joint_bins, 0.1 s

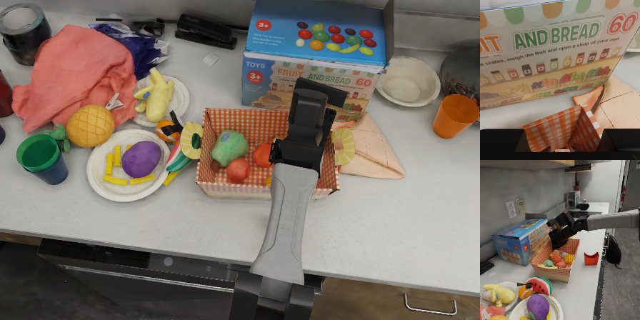R joints -6 143 132 -26 8 6, 644 -86 47, 77 -23 -59, -28 -96 0, 24. Camera 156 -1 769, 50 6 -86, 13 -99 0

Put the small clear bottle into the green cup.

128 128 127 129 128 128 84
